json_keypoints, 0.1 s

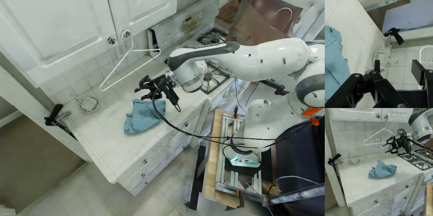R 570 -14 268, 80 35 -48, 53 -5 84, 52. Camera 314 468 955, 15 -53 -84, -96 -27 0
{"arm": {"points": [473.5, -56.2, 326.1, 550.4, -11.9, 237.7, 588.8, -15.7, 298.5]}}

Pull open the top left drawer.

{"arm": {"points": [505.4, -13.9, 323.6, 566.3, 26.4, 220.9, 615.1, 30.2, 280.0]}}
